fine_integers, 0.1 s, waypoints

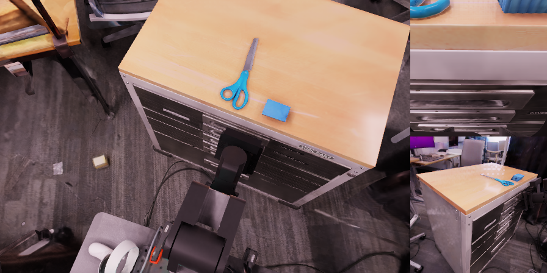R 451 41 -127, 88 6 -47, 7 -100 0, 63. Camera 148 1 763, 31 16 -94, 45 -89 0
45091,4149,-12715,-26610,-890,-16047,6328

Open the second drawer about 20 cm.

44315,-344,-16319,-25705,-1163,-17184,6365
